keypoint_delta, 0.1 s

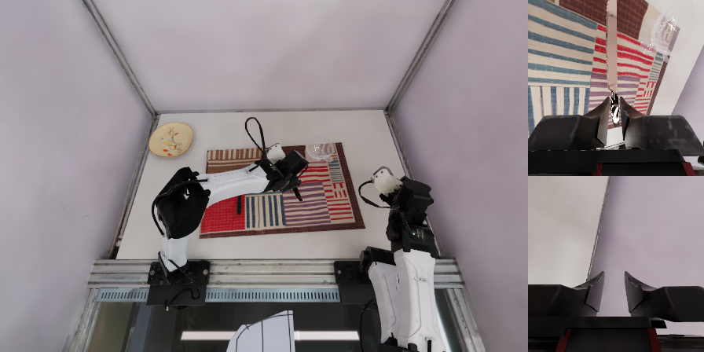R 440 665 312, 51 47 72, 47 -85 22, 38. L 80 767 421, 21 79 58, 88 -41 24, 16. Camera 860, -2 86 51, 100 3 0

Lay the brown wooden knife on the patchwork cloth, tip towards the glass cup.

R500500500502496501497504499 L559522476512514470539500484
